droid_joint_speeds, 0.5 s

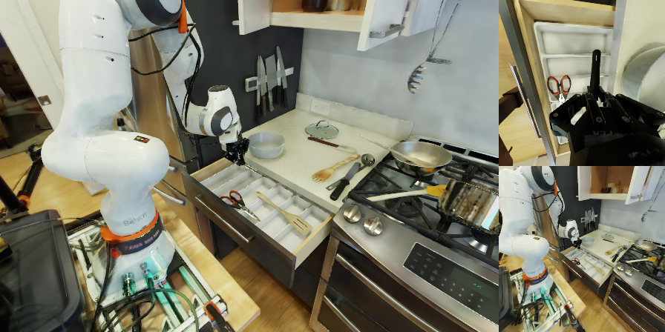R joints 38 21 -15 -143 2 176 111, 481 185 35, 22 2 -98, 98 2 22, 21. Camera -47 -517 627, 52 63 -58, 76 -65 -3

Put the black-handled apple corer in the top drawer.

[-0.11, 0.50, 0.18, 0.23, 0.01, 0.26, 0.04, 0.99]
